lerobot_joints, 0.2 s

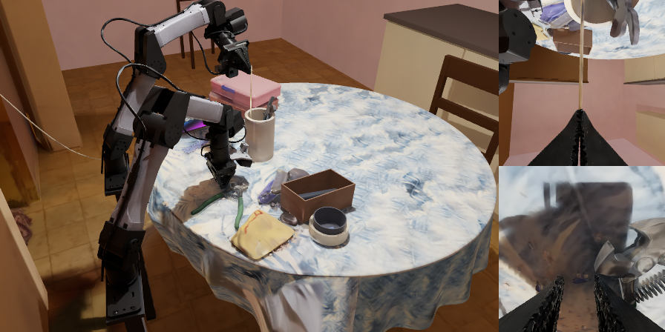R joints 44 130 100 -59 -1 34, 310 75 13, 0 2 -100, 16 -99 -2, 34. L joints 18 124 139 -92 60 -104, 446 223 310, 37 -78 -50, 91 42 1, 2. Camera 103 -906 770, 24 79 -57, 96 -29 0
{"right_j1.pos": 44.3, "right_j2.pos": 130.1, "right_j3.pos": 99.9, "right_j4.pos": -58.8, "right_j5.pos": -0.7, "right_j6.pos": 34.4, "right_grip.pos": 37, "left_j1.pos": 18.1, "left_j2.pos": 123.9, "left_j3.pos": 138.7, "left_j4.pos": -92.3, "left_j5.pos": 59.6, "left_j6.pos": -104.0, "left_grip.pos": 3}

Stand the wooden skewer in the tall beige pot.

{"right_j1.pos": 44.3, "right_j2.pos": 130.7, "right_j3.pos": 99.7, "right_j4.pos": -59.0, "right_j5.pos": -0.4, "right_j6.pos": 34.0, "right_grip.pos": 37, "left_j1.pos": 18.1, "left_j2.pos": 124.1, "left_j3.pos": 139.0, "left_j4.pos": -92.4, "left_j5.pos": 59.7, "left_j6.pos": -104.4, "left_grip.pos": 0}
